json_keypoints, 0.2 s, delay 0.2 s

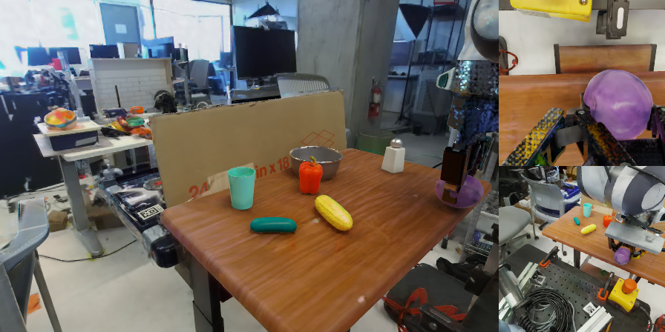R 432 -125 30, 1 0 -100, -5 100 0, 49. Camera 275 431 253, 76 -55 -35, -59 -81 -1
{"arm": {"points": [430.3, -124.1, 149.8, 433.5, -159.2, 30.0, 429.8, -89.9, 29.7]}}

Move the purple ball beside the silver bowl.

{"arm": {"points": [425.0, -123.7, 186.7, 425.4, -138.3, 66.7, 424.1, -109.4, 66.7]}}
